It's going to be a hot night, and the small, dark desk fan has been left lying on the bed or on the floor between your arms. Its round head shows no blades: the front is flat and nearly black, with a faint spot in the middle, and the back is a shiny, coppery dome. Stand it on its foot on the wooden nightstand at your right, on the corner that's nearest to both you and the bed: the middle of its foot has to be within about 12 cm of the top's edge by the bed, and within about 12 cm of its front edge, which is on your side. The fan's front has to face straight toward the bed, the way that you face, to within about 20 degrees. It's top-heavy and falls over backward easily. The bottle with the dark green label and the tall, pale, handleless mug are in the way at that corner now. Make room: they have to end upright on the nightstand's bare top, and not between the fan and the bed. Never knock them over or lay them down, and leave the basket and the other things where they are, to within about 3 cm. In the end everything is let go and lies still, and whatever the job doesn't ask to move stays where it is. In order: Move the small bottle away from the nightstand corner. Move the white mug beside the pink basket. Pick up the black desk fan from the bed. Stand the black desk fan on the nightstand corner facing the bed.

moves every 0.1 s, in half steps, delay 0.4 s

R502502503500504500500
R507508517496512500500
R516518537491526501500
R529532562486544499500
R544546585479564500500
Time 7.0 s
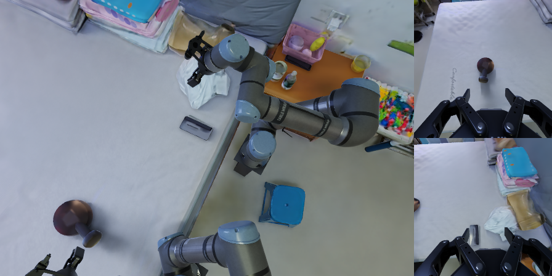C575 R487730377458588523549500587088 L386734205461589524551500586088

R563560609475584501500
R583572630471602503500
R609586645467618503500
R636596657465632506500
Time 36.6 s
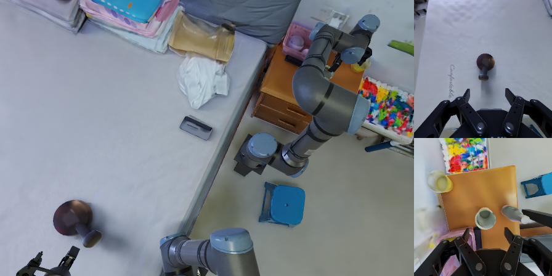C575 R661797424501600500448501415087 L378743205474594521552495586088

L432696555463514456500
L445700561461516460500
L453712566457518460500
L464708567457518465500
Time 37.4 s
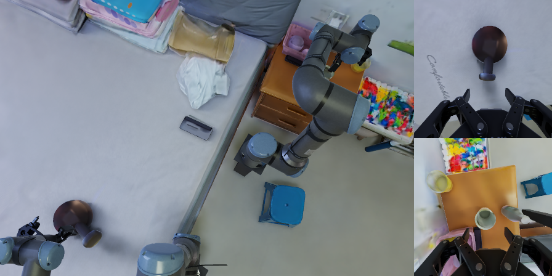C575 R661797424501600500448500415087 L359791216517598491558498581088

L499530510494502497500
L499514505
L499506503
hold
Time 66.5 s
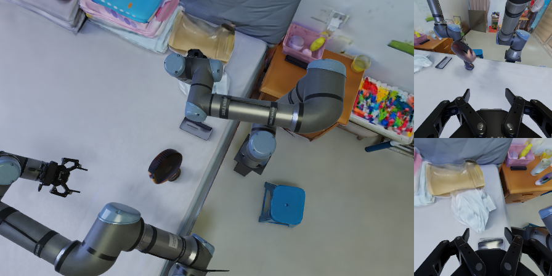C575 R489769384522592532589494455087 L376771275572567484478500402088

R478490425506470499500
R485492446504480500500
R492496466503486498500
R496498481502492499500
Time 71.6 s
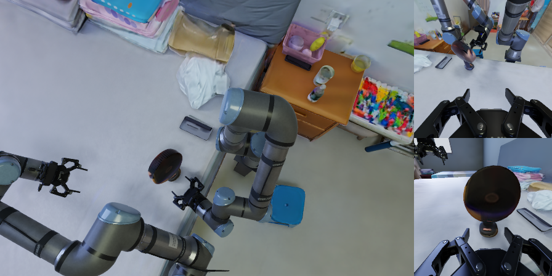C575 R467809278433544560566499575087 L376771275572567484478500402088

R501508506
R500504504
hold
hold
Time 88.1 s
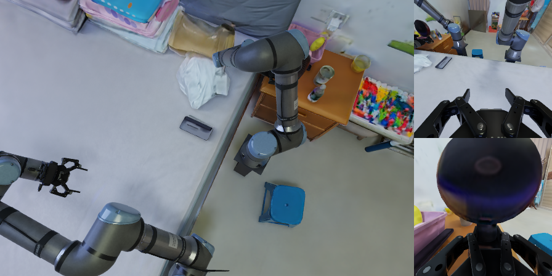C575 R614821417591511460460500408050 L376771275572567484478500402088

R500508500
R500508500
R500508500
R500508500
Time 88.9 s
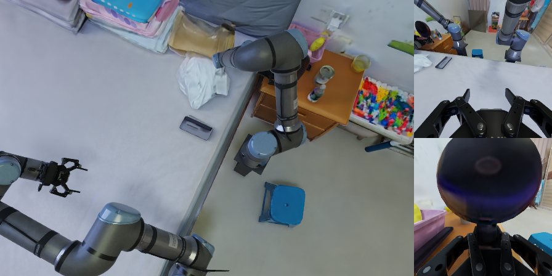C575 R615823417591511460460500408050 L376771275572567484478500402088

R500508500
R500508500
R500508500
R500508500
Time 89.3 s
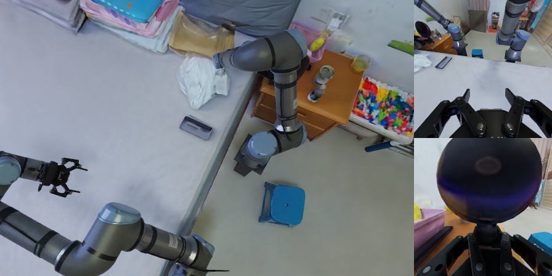C575 R615824417591511460460500408050 L376771275572567484478500402088

R500508500
R500508500
R500510500
R500510500
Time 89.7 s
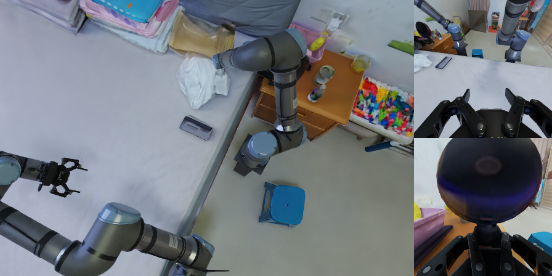C575 R615825417591511460460500408050 L376771275572567484478500402088

R500508500
R500508500
R500508500
R500506500
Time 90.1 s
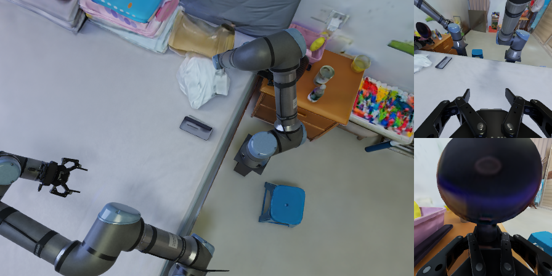C575 R615826416591511460460500408050 L376771275572567484478500402088

R500506500
R500506500
R500506500
R500506500
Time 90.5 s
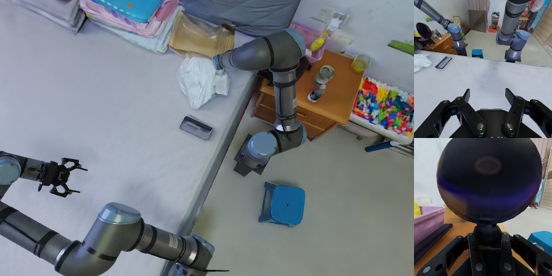C575 R615827416591511460460500408050 L376771275572567484478500402088

R500506500
R500508500
R500508500
R500500500
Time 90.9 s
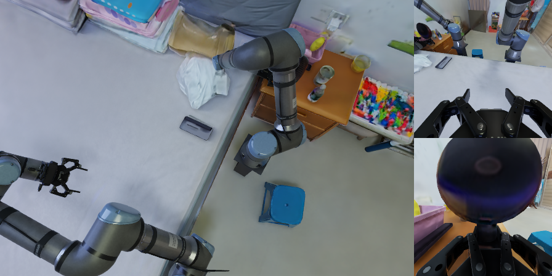C575 R615828416591511460460500408050 L376771275572567484478500402088

hold
R500498500
R500496500
R500494500
R500492500
R500492500
R500492500500500500538
R500494500500500500538
R500496500500500500538
R500496500500500500538
R500498500500500500536
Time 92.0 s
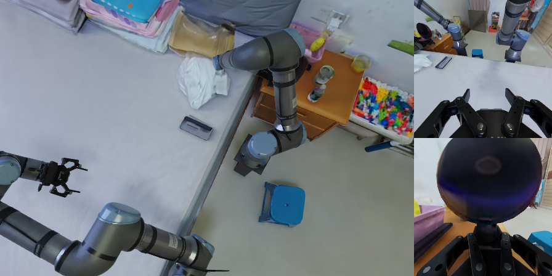C575 R614828416591510460460500408050 L376771275572567484478500402088

R500500500500500500519
hold
hold
hold
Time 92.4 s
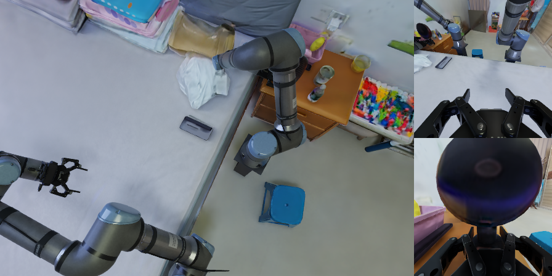C575 R614827416591510460460499408083 L376771275572567484478500402088

R490496503503502505500
R466486513512504521500
R433474527522504543500
R400460543529504562500
R385454552533500573500
R393456550529496566500
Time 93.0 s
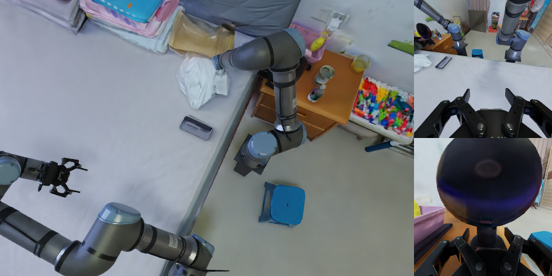C575 R614827417591512460459500409088 L376771275572567484478500402088

R421466539521494548500
R449478524513496531500
R473488513507496517500
R487494505504498507500
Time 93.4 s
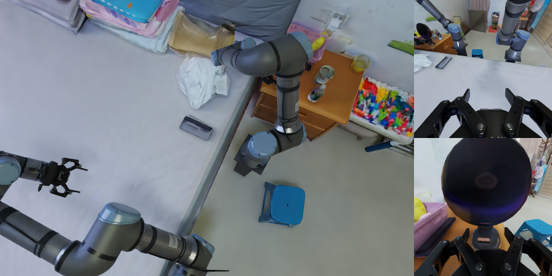C575 R603822421584538461458500409088 L376771275572567484478500402088

R495498503
hold
hold
hold
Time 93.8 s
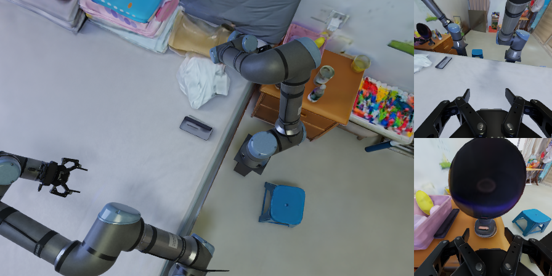C575 R597819424579551465460500409088 L376771275572567484478500402088

hold
hold
hold
hold
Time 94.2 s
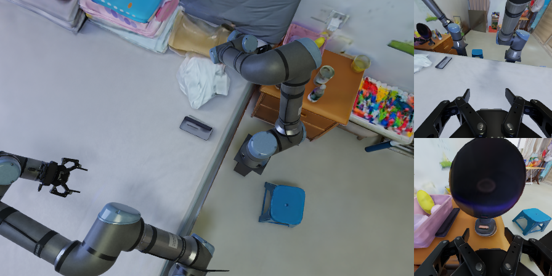C575 R596819424579551466460500408088 L376771275572567484478500402088

hold
hold
hold
hold
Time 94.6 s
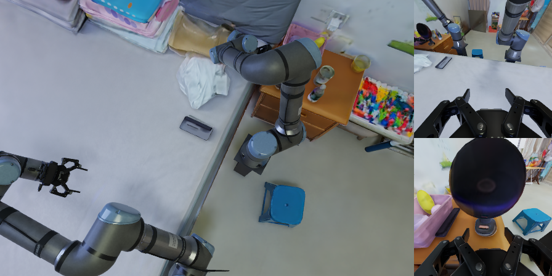C575 R596819425579551466460500408088 L376771275572567484478500402088

hold
hold
hold
hold
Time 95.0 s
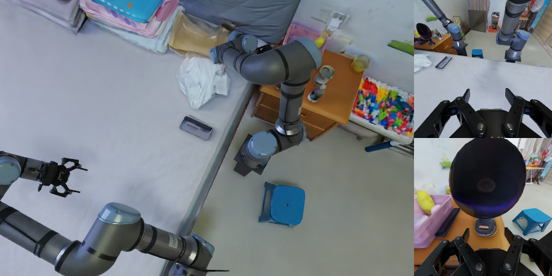C575 R596819424579551466460500408088 L376771275572567484478500402088

done
